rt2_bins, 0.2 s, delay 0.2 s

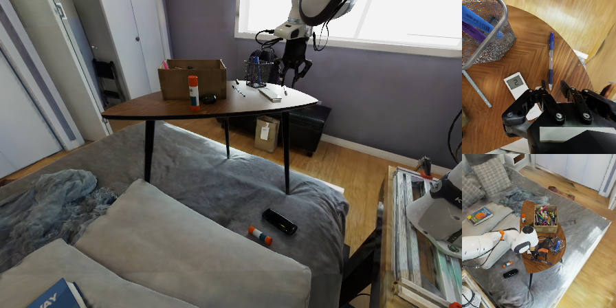R 550 -197 46, 7 -16 -98, -90 -43 0, 34. Camera 292 564 241, 46 -67 -58, -81 -58 3

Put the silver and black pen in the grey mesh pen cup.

0 128 128 123 128 128 128 153
